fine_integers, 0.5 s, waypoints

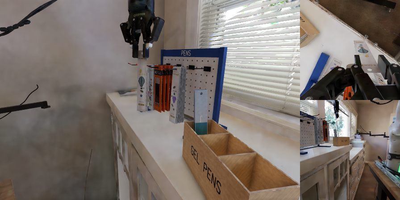R 477 -86 273, -10 -6 -99, -26 97 -3, 33. Camera 163 -463 272, 66 70 -27, 73 -68 0
47748,-8596,27345,3884,-30089,745,3289

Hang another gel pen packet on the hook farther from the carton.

47786,-514,24603,-1008,-31117,295,1931
